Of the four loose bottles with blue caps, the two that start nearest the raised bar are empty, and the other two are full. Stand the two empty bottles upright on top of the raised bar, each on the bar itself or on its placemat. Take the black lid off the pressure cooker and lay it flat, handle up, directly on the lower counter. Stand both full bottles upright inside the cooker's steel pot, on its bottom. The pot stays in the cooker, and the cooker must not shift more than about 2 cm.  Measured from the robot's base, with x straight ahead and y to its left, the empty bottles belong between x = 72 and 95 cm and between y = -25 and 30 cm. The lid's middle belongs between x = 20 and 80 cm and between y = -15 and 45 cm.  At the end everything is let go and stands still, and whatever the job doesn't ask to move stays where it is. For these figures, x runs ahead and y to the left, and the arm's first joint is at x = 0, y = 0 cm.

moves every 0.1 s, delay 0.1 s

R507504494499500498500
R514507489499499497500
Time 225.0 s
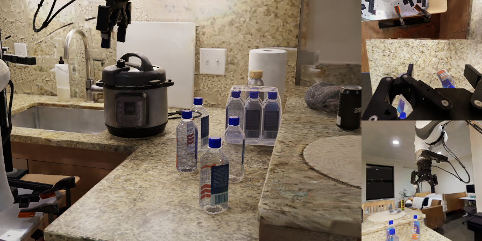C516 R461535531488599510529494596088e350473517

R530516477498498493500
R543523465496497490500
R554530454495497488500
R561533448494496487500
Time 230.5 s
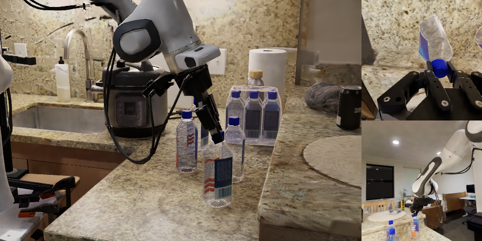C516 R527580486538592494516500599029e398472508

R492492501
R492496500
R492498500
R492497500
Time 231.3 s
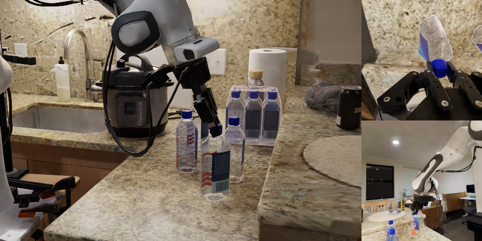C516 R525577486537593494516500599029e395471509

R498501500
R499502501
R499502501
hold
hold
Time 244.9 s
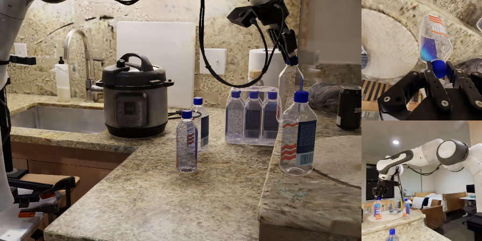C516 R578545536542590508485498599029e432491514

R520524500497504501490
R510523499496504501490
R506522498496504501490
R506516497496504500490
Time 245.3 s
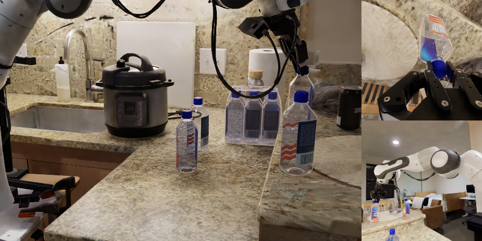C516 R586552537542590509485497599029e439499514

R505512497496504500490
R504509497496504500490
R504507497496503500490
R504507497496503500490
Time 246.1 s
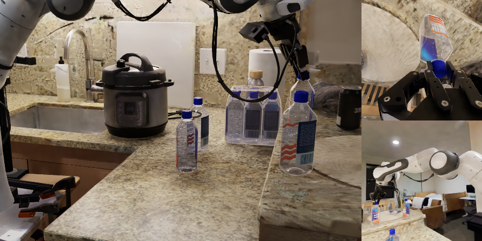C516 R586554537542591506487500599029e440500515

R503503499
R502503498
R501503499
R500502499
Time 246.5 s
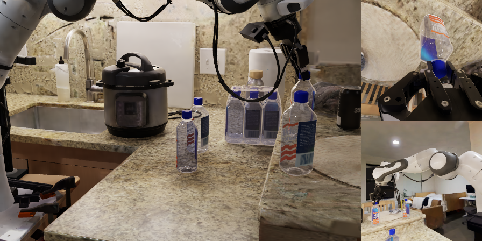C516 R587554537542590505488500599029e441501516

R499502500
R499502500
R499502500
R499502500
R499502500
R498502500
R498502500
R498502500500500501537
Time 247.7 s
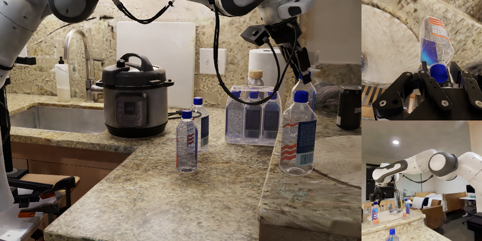C516 R587557537541591505488500599045e441502516

R450459506501502500512
R434459524502507502500
R423465541502511504500
R416474556503514506500
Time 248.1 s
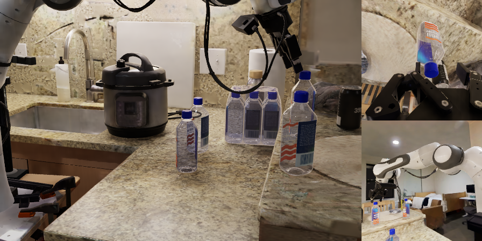C516 R581550538541591504490500599066e436495516

R413481561502516507500
R413484560502517507500
R415484557502517507500
R417484555502517507500
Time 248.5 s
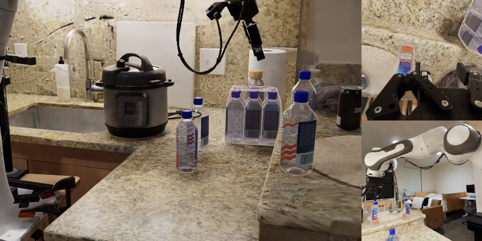C516 R558544560534594501506496600066e421484522

R418483554502517507500
R420483554502518506500
R422483555502518506500
R423484555502518506505
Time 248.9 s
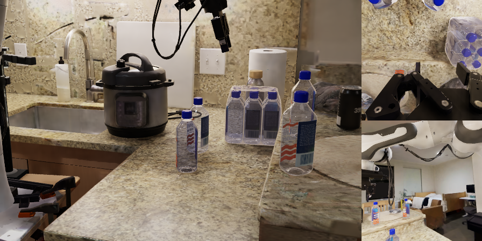C516 R540542577527596499521495598066e413479525

R423485555502517506505
R424486555502517506500
R425487555503517505500
R425488556503517505500
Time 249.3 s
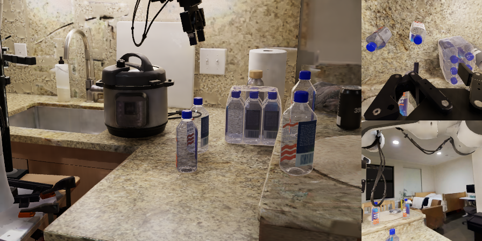C516 R516539599518598496540496592071e406477529

R425489556503517506500
R425491556503517507500
R425492558504517507500
R425493559505517508500
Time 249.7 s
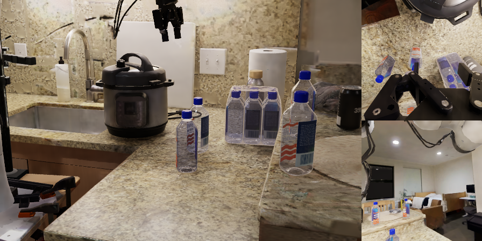C516 R495538617513599495555497584071e403476533

R425495561505517509500
R430497558505516509500
R436498555505515508500
R450498544504512507500
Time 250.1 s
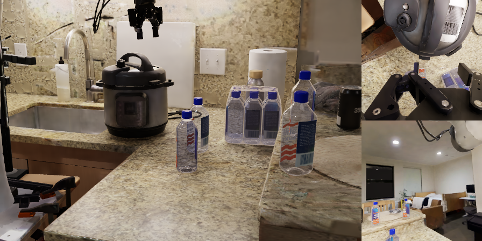C516 R474539634507600496568498574071e401477537

R461497534504510507500
R475494521504506506500
R484493512503504505500
R489491507503502504500
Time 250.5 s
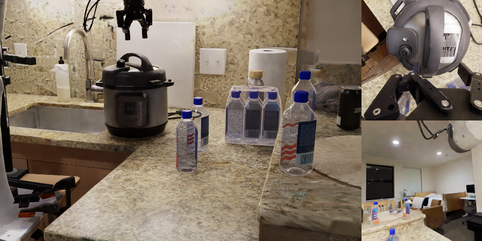C516 R465541642503600497574499568071e401479540

R489491506503501503500
R489491505503501503500
R489491505503501503500
R490492504502500503500
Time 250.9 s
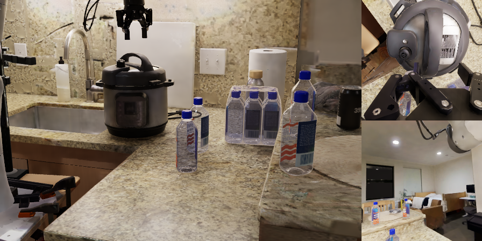C516 R464540643502600498575500567071e402479540

R493494501
R496497500
R499499499
hold
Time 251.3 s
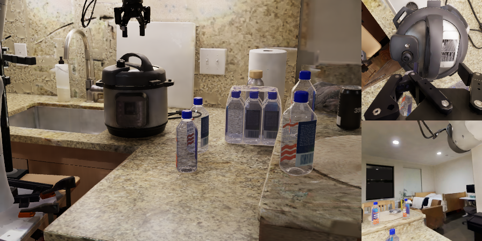C516 R462538645500600500575500566071e402479540

R500500498
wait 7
R501508499
R502516500500501500500
R503530501
R504541503501502499500
R504546505
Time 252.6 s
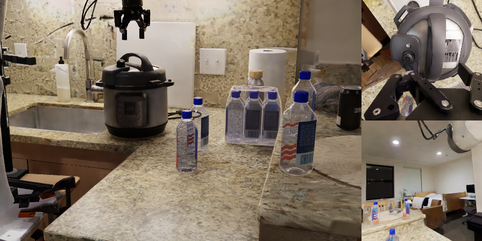C516 R462542644499600499575502566071e402479540

R504547504
R504539504
R504532504
R504520504501502498460
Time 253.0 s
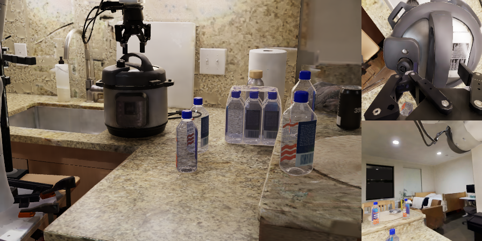C516 R462553644499600498575502566071e402479540

R504511504501502498460
R505506505501501498460
R505504505501501498460
R505504506502501498460
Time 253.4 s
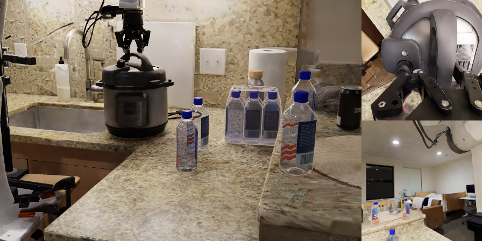C516 R462557643498600498575503566045e402479540

R505504506502501498460
R502505503500501499469
R502505502500501499470
R502505502500501499470
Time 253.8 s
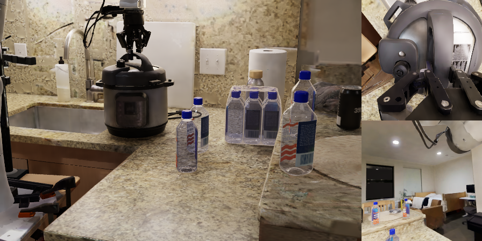C516 R463557644499600499576501566030e402479540

R502505502500501499470
R502490502
R502475502
R502464502
R502453502
R502450502
R502447502
R502448502
R502448502
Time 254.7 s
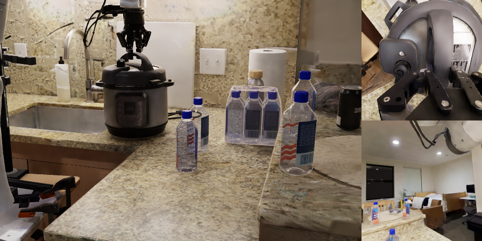C516 R463557644498600498576503565030e403480541

R502449502502500497490
R502449501502500497490
R502450501502500497490
R504452500502500497490
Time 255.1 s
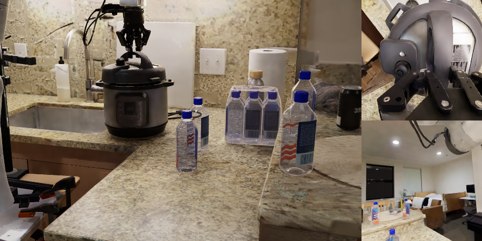C516 R462555645498600498576503565030e403480541

R500500500500500500490
hold
hold
hold
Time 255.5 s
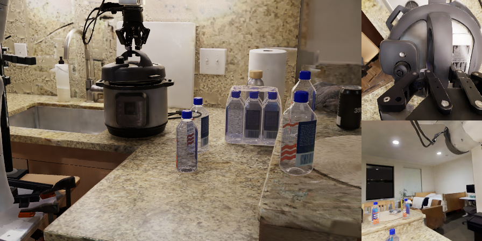C516 R462555646498600498576503565030e403480542

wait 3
R502489500
R504479499
R504479499
R504479499
R504479499
R504479499
R505480499
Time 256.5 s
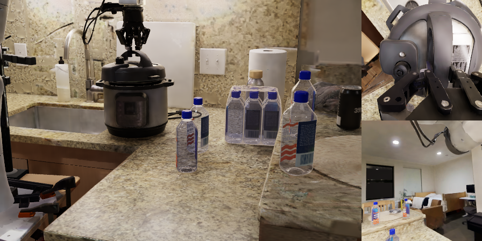C516 R462555645498600498576503565030e403480542

R504485498
R501497497
R498507497
R497511498
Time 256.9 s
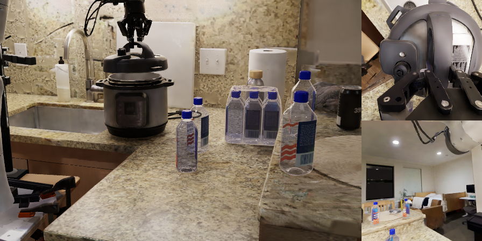C516 R464547646499600499577502564030e403480542

R497510499
R498508500
R499505501
R500502502
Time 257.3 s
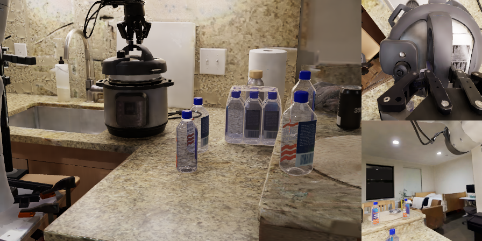C516 R463549645498600497576504565030e403480542

R500500502
R500499503
R500499502
hold
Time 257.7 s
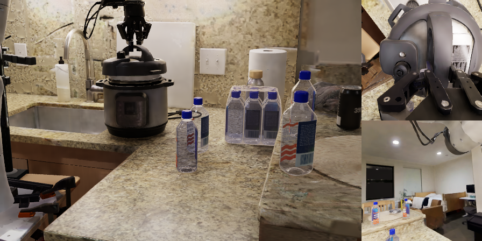C516 R463550645498600498576503565030e404480542

hold
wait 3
R502493491500499500490
R506486482500498500490
R513477461500496500490
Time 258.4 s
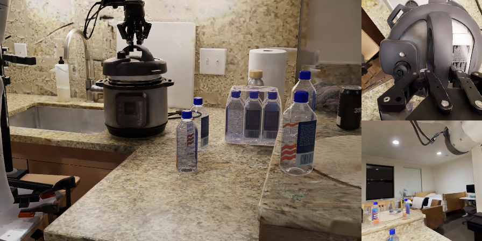C516 R463549645498600498575503566030e403480541

R518470441500494500490
R521475419499492500490
R521483404498491500490
R515493398498491501490
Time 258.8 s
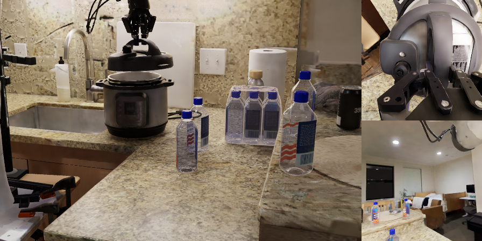C516 R470542632499600500571501571030e398476534

R511500398498491501490
R508503400499491501490
R507504403500490500490
R506503405501490500490
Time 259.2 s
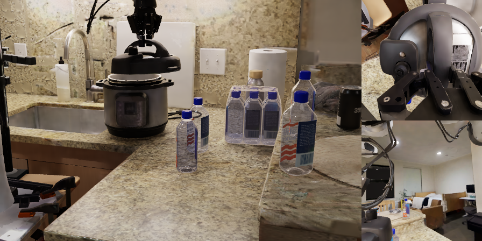C516 R476541602498600497564504577030e387471523

R505503406501490499490
R504502407501490499490
R503501408501490499490
R501501408501490499490
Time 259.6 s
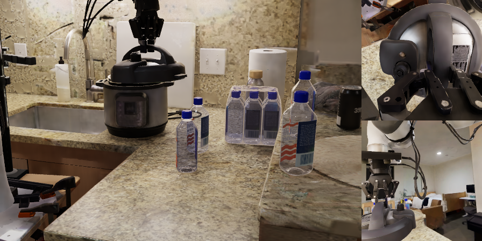C516 R479542576498600497557504582030e377469516

R501501409501490499490
R500500408500490499490
R500500408499489498490
R500500407498489498490
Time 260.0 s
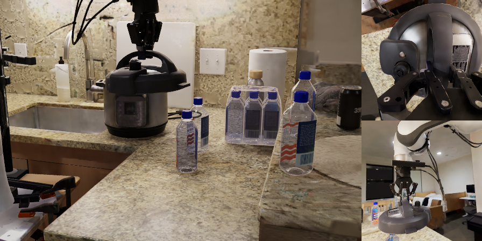C516 R480543545497600499548502588030e367469509

R500501406498489498490
R501513412498489498490
R502525418497489498490
R502545439497492498490
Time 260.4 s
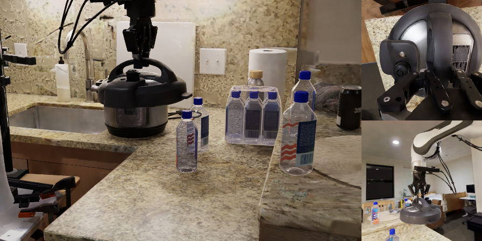C516 R479546518498600501538500592030e361470506

R501559457496495499490
R501570477496497499490
R502575488496498500490
R504577493496498500490
